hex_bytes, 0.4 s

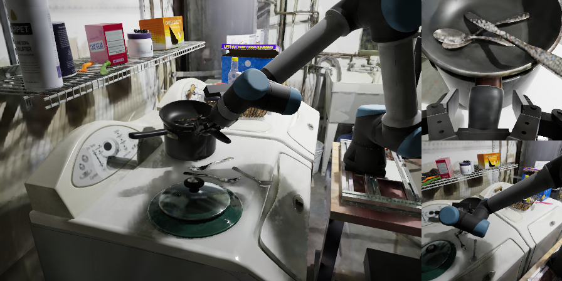R -11 358 944, -40 67 62, 86 4 51, 58. Camera 467, 0 38 92, 100 0 0

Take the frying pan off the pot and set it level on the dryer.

80A8097F6800800800C9A
